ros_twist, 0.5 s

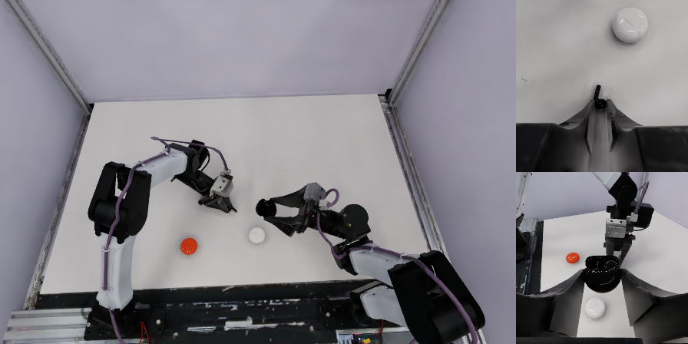R 234 -81 186, 33 94 11, 94 -33 0, 49. L 318 44 23, -38 -76 -53, -90 43 3, 16. Camera -83 -31 918, 50 -2 -86, -4 -100 0

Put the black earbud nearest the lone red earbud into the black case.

right_twist: {linear: {x: 0.000, y: 0.000, z: 0.000}, angular: {x: 0.00, y: 0.00, z: 0.00}}
right_gripper: {position: 0.007}
left_twist: {linear: {x: -0.035, y: -0.020, z: 0.175}, angular: {x: 0.32, y: 0.32, z: 0.44}}
left_gripper: {position: 0.000}
